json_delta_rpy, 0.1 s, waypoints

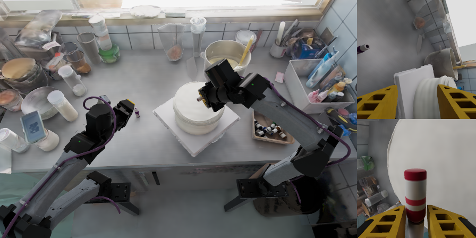R 284 -80 289, 54 33 -78, -64 -45 -63, 19. L 270 214 246, 86 -33 -38, 18 -49 85, 40. Camera -176 32 882, 52 -2 -85, -3 -100 0

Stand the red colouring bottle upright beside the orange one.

{"right": {"position": {"x": 12.8, "y": 89.6, "z": 20.0}, "rotation": {"roll": 13.7, "pitch": -9.1, "yaw": 0.9}, "grip": 0.05}, "left": {"position": {"x": -30.6, "y": -19.1, "z": 30.0}, "rotation": {"roll": -19.2, "pitch": 9.3, "yaw": -3.1}}}
